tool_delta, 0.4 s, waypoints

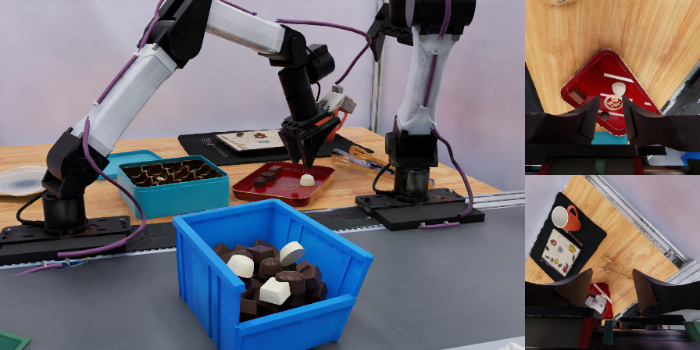R 303 96 1242, 21 74 64, 83 21 -52, 84. L 90 300 1126, 32 93 17, 48 0 -88, 46. Camera 354, 0 29 96, 100 0 0

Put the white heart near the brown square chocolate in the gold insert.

R500500500500500500500 L497515508498499503501
